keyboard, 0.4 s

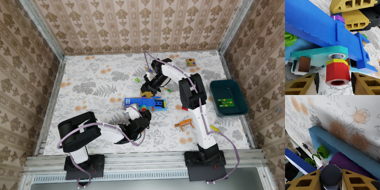R -13 874 496, -65 66 -38, 71 71 1, 21. L -14 879 387, 29 47 83, 81 -58 4, 40. Camera 939, -2 87 49, 100 2 0

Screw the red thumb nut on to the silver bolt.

R> x3 L> x1
